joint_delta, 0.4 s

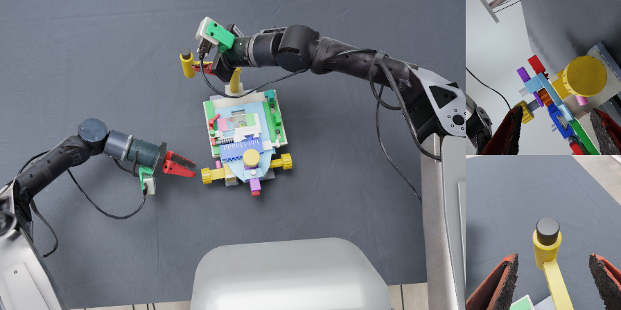R joints 37 165 -100 -4 -33 -1, 599 65 259, 34 75 -57, 91 -42 0, 54. L joints -12 143 -107 -63 65 -130, 397 122 109, -35 -89 -29, 57 4 -82, 55. Camera 169 47 1035, 26 -3 -97, -10 -99 0

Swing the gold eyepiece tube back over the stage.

R491533458511506481497 L500500500500500500501
